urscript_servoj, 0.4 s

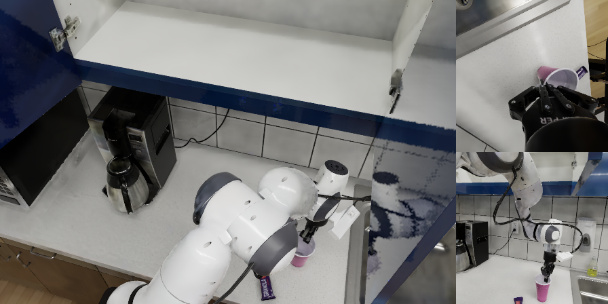R joints -40 34 10 -109 -9 134 -94, 504 -302 97, -14 6 -99, -91 39 15, 3. Camera -174 -223 1270, 63 18 -76, 28 -96 0
servoj([-0.7025, 0.5933, 0.1777, -1.9035, -0.1592, 2.3417, -1.6327])
rq_move(245)

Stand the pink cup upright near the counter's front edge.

servoj([-0.7021, 0.6107, 0.1764, -1.8874, -0.1632, 2.3545, -1.6406])
rq_move(255)
